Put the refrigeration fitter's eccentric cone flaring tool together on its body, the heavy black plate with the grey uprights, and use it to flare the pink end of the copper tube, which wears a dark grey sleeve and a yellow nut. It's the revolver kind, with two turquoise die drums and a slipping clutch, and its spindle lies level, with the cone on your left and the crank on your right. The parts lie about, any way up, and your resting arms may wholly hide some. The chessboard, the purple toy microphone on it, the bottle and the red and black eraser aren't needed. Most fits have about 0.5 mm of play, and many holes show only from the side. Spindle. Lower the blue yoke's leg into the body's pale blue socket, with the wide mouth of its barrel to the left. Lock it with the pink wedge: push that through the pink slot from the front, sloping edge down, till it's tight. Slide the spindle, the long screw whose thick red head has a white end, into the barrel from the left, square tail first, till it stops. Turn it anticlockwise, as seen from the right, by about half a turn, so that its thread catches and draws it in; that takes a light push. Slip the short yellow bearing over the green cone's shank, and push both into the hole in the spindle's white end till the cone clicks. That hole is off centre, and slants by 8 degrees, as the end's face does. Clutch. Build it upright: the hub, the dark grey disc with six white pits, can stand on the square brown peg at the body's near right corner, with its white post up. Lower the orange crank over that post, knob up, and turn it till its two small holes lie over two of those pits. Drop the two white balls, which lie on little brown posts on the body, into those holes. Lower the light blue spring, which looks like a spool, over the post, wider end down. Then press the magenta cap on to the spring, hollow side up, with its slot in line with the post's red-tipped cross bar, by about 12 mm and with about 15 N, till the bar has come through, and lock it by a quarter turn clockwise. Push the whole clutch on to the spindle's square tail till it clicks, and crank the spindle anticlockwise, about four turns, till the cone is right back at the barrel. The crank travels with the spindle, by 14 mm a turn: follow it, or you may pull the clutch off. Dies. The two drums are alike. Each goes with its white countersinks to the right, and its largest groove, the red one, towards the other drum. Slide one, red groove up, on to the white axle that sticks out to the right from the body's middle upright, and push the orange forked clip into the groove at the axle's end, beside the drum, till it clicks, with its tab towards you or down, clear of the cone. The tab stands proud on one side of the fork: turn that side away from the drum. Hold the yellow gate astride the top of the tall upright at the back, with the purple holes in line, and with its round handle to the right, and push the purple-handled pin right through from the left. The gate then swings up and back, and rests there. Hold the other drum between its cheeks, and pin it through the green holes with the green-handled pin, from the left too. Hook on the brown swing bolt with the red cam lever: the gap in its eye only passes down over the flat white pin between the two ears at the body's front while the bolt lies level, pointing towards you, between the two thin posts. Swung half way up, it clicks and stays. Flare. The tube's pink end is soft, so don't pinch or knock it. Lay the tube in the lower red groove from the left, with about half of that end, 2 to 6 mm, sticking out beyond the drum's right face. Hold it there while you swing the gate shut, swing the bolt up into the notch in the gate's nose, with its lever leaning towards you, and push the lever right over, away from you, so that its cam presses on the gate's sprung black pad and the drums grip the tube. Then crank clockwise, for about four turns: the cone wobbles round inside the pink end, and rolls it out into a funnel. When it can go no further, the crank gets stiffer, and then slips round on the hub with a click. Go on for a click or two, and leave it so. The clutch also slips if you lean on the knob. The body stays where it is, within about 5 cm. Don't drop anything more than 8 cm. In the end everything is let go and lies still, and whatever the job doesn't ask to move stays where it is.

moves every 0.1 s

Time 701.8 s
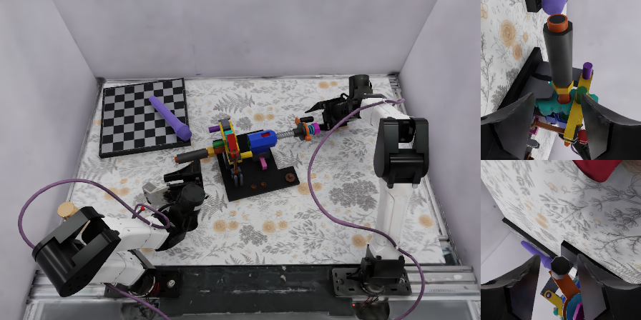C559 R551726422450575544520559421042 L461714370483528595498404528055

R501502499 L496488503504496497500
R501502499 L498489503504497497500
R501502499 L500491503503498498500
R501502499 L501493502502499498500
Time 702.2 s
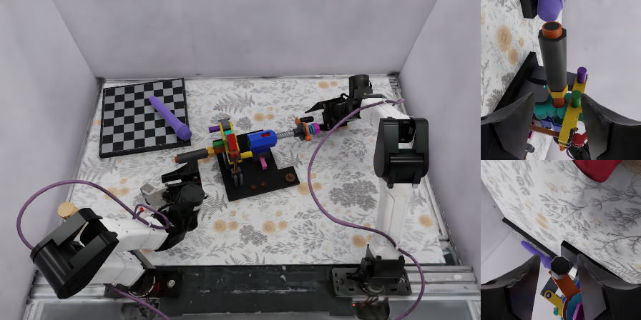C559 R551726422450575543520559421042 L459712370480526594496403526055

L503494502
L503495502
L503496502
L503497502
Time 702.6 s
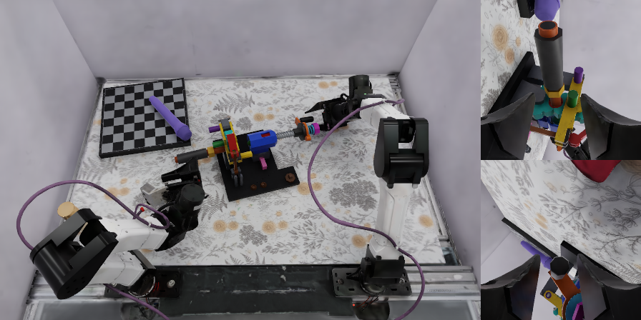C559 R551726422450575543520559421042 L459711370480525595495403525055

L502498501
hold
hold
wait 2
R499501500
